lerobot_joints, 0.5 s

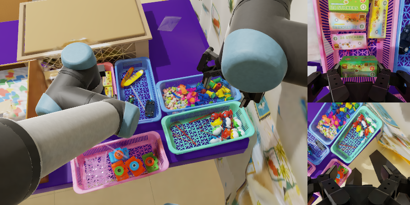R joints -205 -117 117 -89 -89 18, 327 -195 302, 0 2 -100, -67 -74 -1, 85. L joints -206 -79 129 -140 -90 -30, 451 130 44, 1 0 -100, 7 -100 0, 60. Camera -2 -3 806, 54 -5 -84, -10 -99 0
{"right_j1.pos": -204.6, "right_j2.pos": -117.0, "right_j3.pos": 116.8, "right_j4.pos": -89.1, "right_j5.pos": -89.0, "right_j6.pos": 18.0, "right_grip.pos": 100, "left_j1.pos": -205.9, "left_j2.pos": -79.4, "left_j3.pos": 128.8, "left_j4.pos": -140.0, "left_j5.pos": -89.9, "left_j6.pos": -30.1, "left_grip.pos": 71}

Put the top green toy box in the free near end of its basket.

{"right_j1.pos": -204.6, "right_j2.pos": -117.0, "right_j3.pos": 116.8, "right_j4.pos": -89.1, "right_j5.pos": -89.0, "right_j6.pos": 18.0, "right_grip.pos": 100, "left_j1.pos": -205.8, "left_j2.pos": -78.0, "left_j3.pos": 129.3, "left_j4.pos": -141.4, "left_j5.pos": -89.9, "left_j6.pos": -30.1, "left_grip.pos": 71}
